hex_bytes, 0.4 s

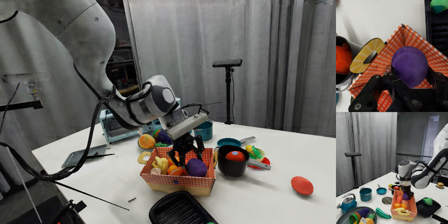R 38 377 474, 28 93 -24, -88 15 -45, 59. Camera 471, -5 31 95, 99 15 0

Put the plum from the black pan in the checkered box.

7A5834950800800800C71
